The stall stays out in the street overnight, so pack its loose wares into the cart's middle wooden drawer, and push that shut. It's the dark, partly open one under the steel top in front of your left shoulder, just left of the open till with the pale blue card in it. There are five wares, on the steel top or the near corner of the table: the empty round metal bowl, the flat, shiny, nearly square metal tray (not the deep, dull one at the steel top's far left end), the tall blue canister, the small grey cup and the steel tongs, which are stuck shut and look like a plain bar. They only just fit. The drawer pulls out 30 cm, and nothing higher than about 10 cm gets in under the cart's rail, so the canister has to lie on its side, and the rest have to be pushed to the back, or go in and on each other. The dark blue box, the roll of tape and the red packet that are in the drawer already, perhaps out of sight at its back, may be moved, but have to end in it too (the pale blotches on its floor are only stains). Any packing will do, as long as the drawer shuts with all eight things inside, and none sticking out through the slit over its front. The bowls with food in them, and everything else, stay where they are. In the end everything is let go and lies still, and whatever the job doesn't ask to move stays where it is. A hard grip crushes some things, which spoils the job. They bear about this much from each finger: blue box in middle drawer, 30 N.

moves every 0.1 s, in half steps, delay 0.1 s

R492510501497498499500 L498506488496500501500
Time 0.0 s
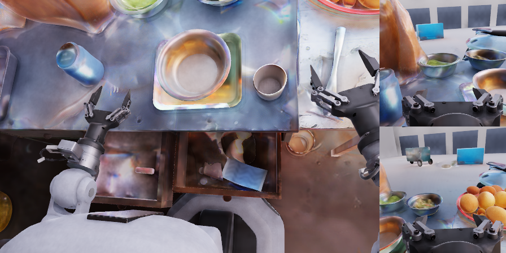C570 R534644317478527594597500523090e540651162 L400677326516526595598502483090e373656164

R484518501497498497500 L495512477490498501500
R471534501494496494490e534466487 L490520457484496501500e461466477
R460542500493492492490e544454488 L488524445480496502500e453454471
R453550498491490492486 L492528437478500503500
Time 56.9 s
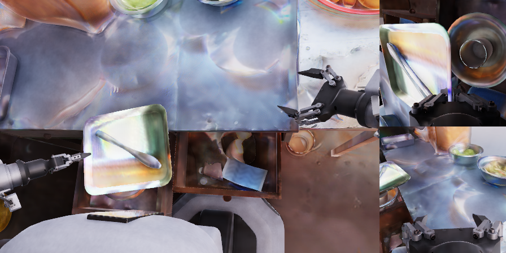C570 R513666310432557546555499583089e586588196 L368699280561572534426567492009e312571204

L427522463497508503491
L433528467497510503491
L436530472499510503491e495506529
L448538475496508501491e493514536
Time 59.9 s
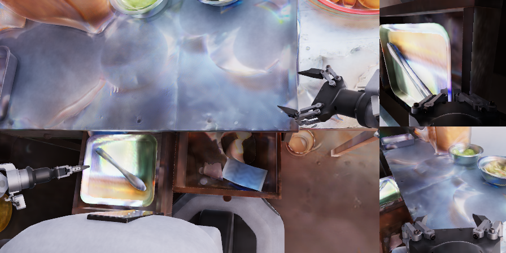C570 R513666310432557546555499583089e586588196 L346734275565572524425566504009e309595227

L499502496
hold
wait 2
L499504498498502501514
L499506498498502501507
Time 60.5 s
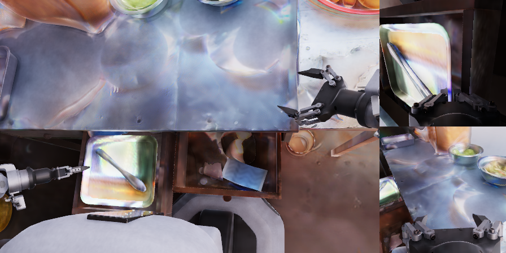C570 R513666310432557546555499583089e586588196 L346735274565572523425566503010e309595227

L499504503501500502511
L497502503501500502505
hold
hold
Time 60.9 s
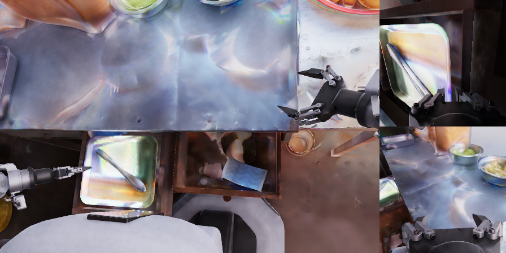C570 R513666310432557546555499583089e586588196 L347735274565572523425566504020e309595227

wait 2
L491492497
L484484495
L479472488498494501500
L481464481498490501500
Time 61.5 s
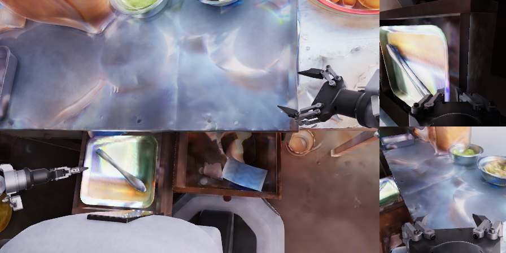C570 R513666310432557546555499583089e586588196 L344733273564573523424565503021e309593226

L488466470497486503500
L497472463493480504500
L508476453491474505500
L514478447490470508500
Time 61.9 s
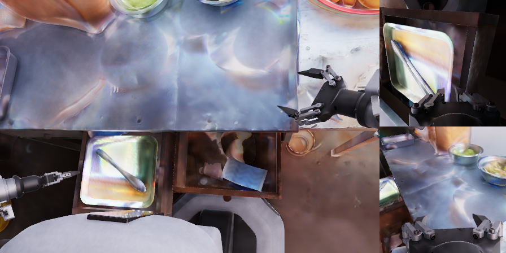C570 R513666310432557546555499583089e586588196 L340727268558576529422562491021e309584219

L521480441487468506500
L525482441489466506500
L527486441489466504500
L530490436486466502500
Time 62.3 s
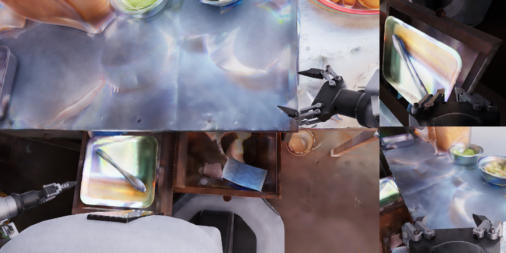C570 R513666310432557546555499583089e586588196 L342724258544582536423555467021e310573213

L530496438488466502493
L535500434489468497493e502486512
L536506429486468496490e500496521
L535510428486468496494
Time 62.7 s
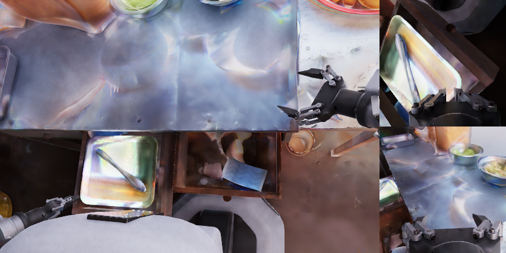C570 R513666310432557546555499583089e586588196 L346723247533586539434551445014e311569212

L537514433488470495493
L538518435489470497500
L538526448491474497492
L540532454492476496500
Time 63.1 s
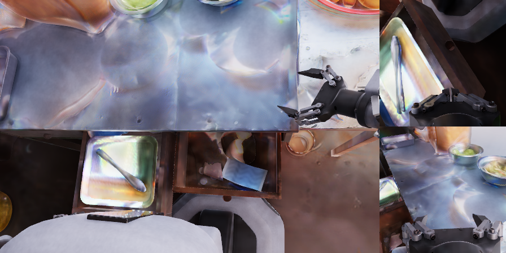C570 R513666310432557546555499583089e586588196 L351727235525589539449546427002e310574215

L531540467495482497500
L530540476495488497500
L518534486496490499500
L515528489498492501500
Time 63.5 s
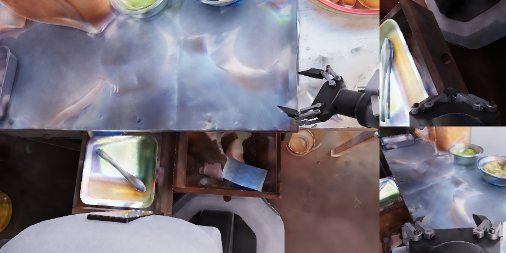C570 R513666310432557546555499583089e586588196 L357735230521590539460544420000e309585221

L512524492
L511520490497496499500
L506516494
L506514494500498500500
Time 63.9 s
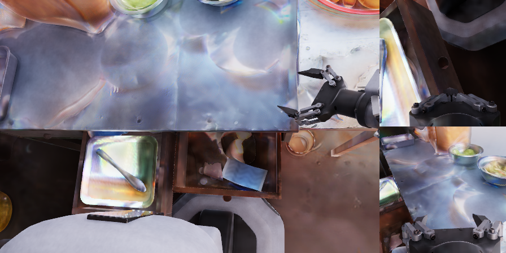C570 R513666310432557546555499583089e586588196 L359739229519590539463543418000e309593225

L504514494500496500500
L506514492
L504512494
L503506495
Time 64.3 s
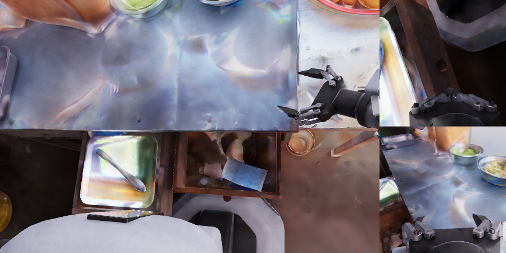C570 R513666310432557546555499583089e586588196 L360742228518590540465544417000e309597227

L501502496
hold
hold
hold
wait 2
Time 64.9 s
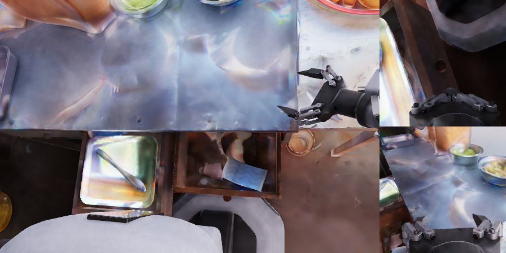C570 R513666310432557546555499583089e586588196 L360743228518590540465544417000e309598227

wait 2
L502502506
L502502514
L505504530
L509504541
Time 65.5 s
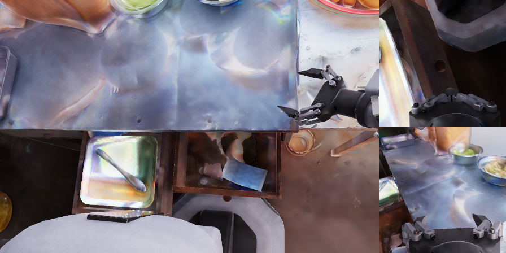C570 R513666310432557546555499583089e586588196 L360743229518590539465543417000e309598227

L510502549504498499500
L508502552
L510502564508500498500
L511500574511500496500
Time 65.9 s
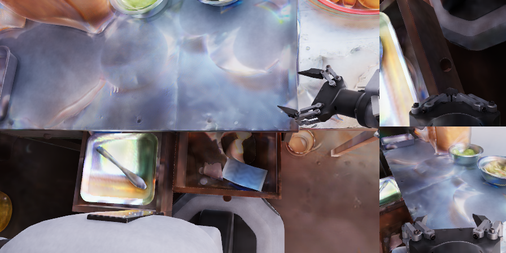C570 R513666310432557546555499583089e586588196 L361745236518590539465543417000e309598227

L511500579511500496500
L511500579511500496500
L509498581513500496500
L510498583513500494500
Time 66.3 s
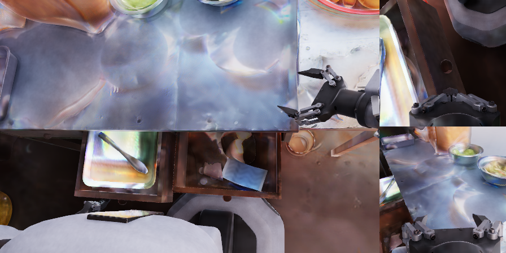C570 R513666310432557546555499583089e586588196 L363745249520587545467549419000e309599229

L508498584513500494500
L508498584513500496500
L508498582515500495500
L508496582515500495500
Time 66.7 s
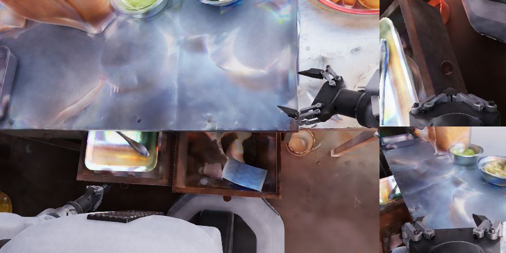C570 R513666310432557546555499583089e586588196 L365745263523583551469556423000e310601230

L505496580517500494500e502518499
L506496582517500494500e502520499
L504496578517500494500
L504496577517500493500
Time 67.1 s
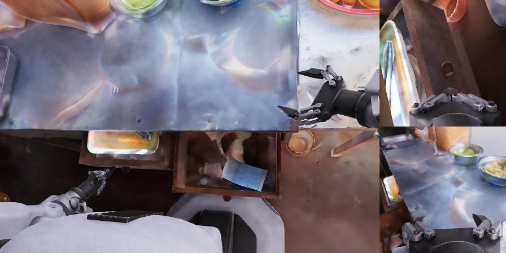C570 R513666310432557546555499583089e586588196 L366745278526576560471565430000e311605231

L503496575517500493500
L501496573517500494500
L500496552512500498500
L500496544508500499500
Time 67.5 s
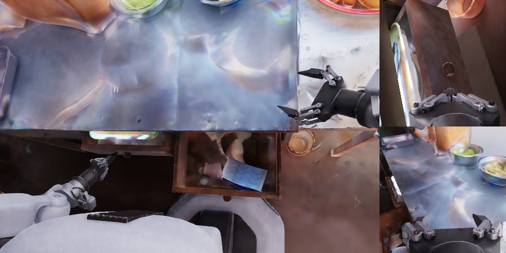C570 R513666310432557546555499583089e586588196 L367745291529568567474573437000e312610234

L500496540508500498500
L501494542510500497500
L502494537508500498500
L502494531506500498500
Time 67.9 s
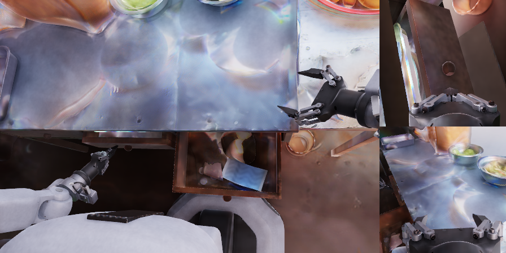C570 R513666310432557546555499583089e586588196 L367745297530565570475576440000e313612235

L500494525
L502494525506500498500
L502494525506500498500
L502496525
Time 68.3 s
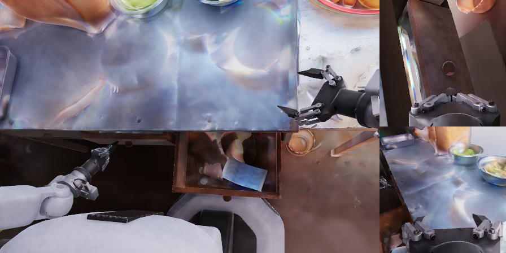C570 R513666310432557546555499583089e586588196 L367745300531563571476578442000e313613236

L501496523504500499500
L500496519
L501494515
L501494510
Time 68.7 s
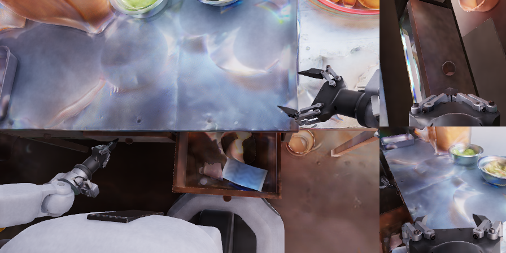C570 R513666310432557546555499583089e586588196 L367745302532562572476579443000e314614237

L501494508
L501494508
L501494508
L501496508
L501498504
L501498502
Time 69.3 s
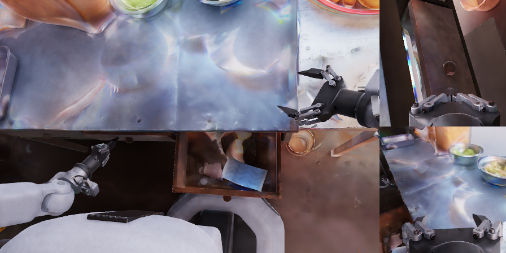C570 R513666310432557546555499583089e586588196 L367745304532561573476579444000e314614237

hold
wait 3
L500500506
L499500511
L501500516
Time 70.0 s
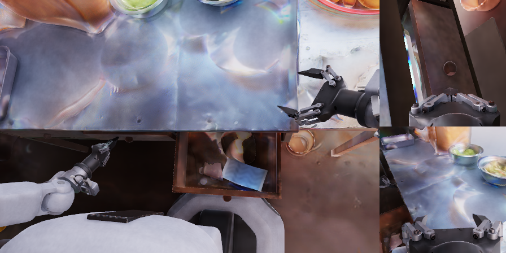C570 R513666310432557546555499583089e586588196 L368744304532561573477579444000e314614237

L500500513
L500500513
L500502513
L500502519
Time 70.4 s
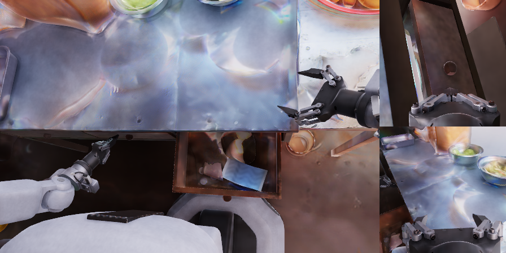C570 R513666310432557546555499583089e586588196 L368745306532561572477579443000e314614237

L501498523
L501494529
L500500500500500500500
L500500500
